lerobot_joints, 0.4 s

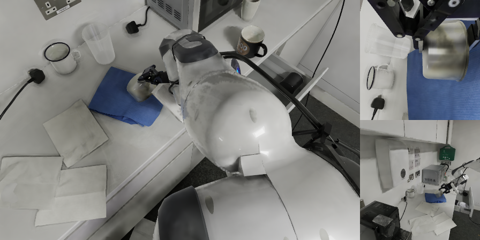R joints -17 13 -2 -124 82 137 -31, 643 -97 79, 63 50 -59, -46 -37 -80, 58. Camera 173 38 741, 40 -23 -89, -49 -87 0
{"j1.pos": -16.9, "j2.pos": 12.6, "j3.pos": -1.9, "j4.pos": -123.5, "j5.pos": 82.4, "j6.pos": 136.6, "j7.pos": -31.0, "grip.pos": 66}

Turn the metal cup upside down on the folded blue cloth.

{"j1.pos": -17.1, "j2.pos": 14.1, "j3.pos": -1.7, "j4.pos": -121.6, "j5.pos": 82.0, "j6.pos": 133.8, "j7.pos": -31.0, "grip.pos": 22}
